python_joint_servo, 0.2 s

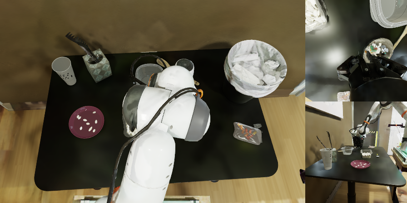R joints -17 42 0 -111 1 161 82, 611 -185 58, 12 -2 -99, 98 -18 12, 28. Camera 33 -48 1137, 45 0 -89, 1 -100 0
arm.servo_j([-0.304, 0.733, 0.006, -1.946, 0.013, 2.802, 1.426])
arm.gripper.move(0.028)

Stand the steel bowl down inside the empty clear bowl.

arm.servo_j([-0.300, 0.727, 0.000, -1.952, 0.011, 2.801, 1.426])
